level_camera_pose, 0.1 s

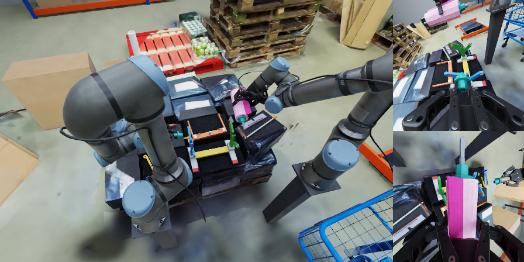R 230 777 765, -48 87 0, -87 -48 -2, 69. L -129 872 638, 70 65 29, 16 25 -95, 25. Camera 1146, -1 79 61, 100 1 0
R557694441452587500413452498069 L468718409570565529516525405025

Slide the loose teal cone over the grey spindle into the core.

R554696440453588497413453486069 L468718410570565529516525405000
